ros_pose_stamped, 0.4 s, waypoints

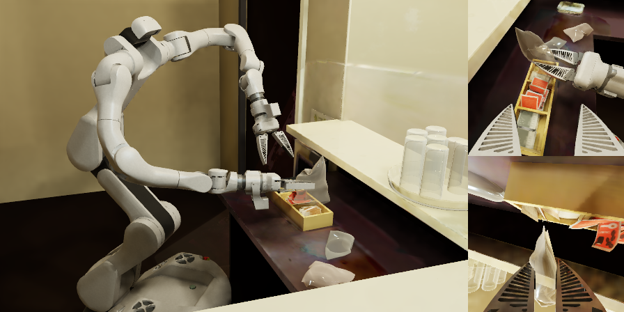R 658 5 145, 90 44 -7, -44 87 -24, 40. L 516 100 195, 46 -35 -82, -61 -79 -1, 119. Camera 973 -1670 870, -32 88 -34, 94 34 0
right_pose: {position: {x: 0.6583, y: 0.0054, z: 0.1448}, orientation: {x: -0.248, y: 0.690, z: 0.072, w: 0.676}}
right_gripper: {position: 0.0399}
left_pose: {position: {x: 0.5155, y: 0.0996, z: 0.1951}, orientation: {x: 0.903, y: -0.309, z: 0.284, w: 0.094}}
left_gripper: {position: 0.1189}

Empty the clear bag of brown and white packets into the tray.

right_pose: {position: {x: 0.6610, y: 0.0022, z: 0.1526}, orientation: {x: -0.247, y: 0.690, z: 0.072, w: 0.677}}
right_gripper: {position: 0.0364}
left_pose: {position: {x: 0.5154, y: 0.0996, z: 0.1952}, orientation: {x: 0.903, y: -0.309, z: 0.284, w: 0.094}}
left_gripper: {position: 0.1200}
